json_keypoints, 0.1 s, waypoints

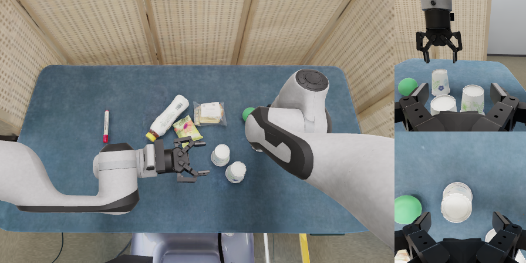R 536 -245 124, 0 0 -100, -98 -18 0, 85. L 428 -30 155, 18 -98 -12, -98 -18 0, 85. Camera 236 -17 862, 37 3 -93, 7 -100 0
{"right": {"points": [535.9, -244.5, 243.8, 587.3, -235.8, 123.6, 484.0, -254.3, 124.0]}, "left": {"points": [406.4, 87.5, 169.3, 376.8, -39.2, 155.4, 479.7, -20.0, 155.4]}}

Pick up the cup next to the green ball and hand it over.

{"right": {"points": [543.3, -242.8, 227.0, 594.9, -232.9, 107.0, 491.8, -252.8, 107.0]}, "left": {"points": [406.6, 86.9, 169.8, 377.6, -40.0, 155.5, 480.7, -20.2, 155.9]}}
